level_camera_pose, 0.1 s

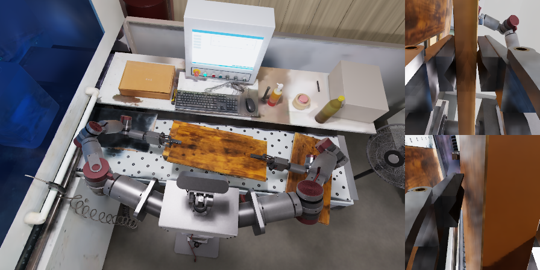R 311 1155 461, -97 -9 22, 12 -98 14, 19. L -119 1165 550, 98 2 -21, 6 -99 15, 14. Camera 1379, 2 89 46, 100 -2 0
R578789365403491522512402514019 L470791387598502479506401515014

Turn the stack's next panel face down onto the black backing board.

R576787366402498521510407534000 L469788387598502479509407534000
